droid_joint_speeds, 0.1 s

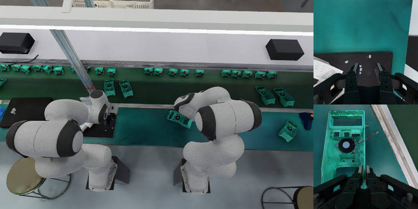R joints -23 0 32 -164 38 166 -136, 364 -266 74, 8 15 -99, 89 -45 0, 5. L joints -2 -17 -2 -173 -1 152 42, 285 289 101, -8 1 -100, -100 0 8, 32. Camera -164 -49 1202, 48 1 -88, 3 -100 1

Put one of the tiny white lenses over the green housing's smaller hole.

[0.00, -0.04, -0.10, -0.14, 0.26, 0.02, -0.38, 1.00, 0.00, 0.25, -0.01, -0.06, 0.01, 0.31, -0.01, 0.62]
